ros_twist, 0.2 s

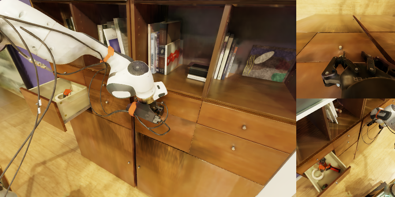R 635 -299 -157, 45 5 -89, -7 100 2, 67. Camera 101 -595 320, 72 44 -53, 53 -85 2

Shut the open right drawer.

twist: {linear: {x: -0.003, y: 0.002, z: -0.002}, angular: {x: 0.02, y: 0.00, z: 0.00}}
gripper: {position: 0.067}
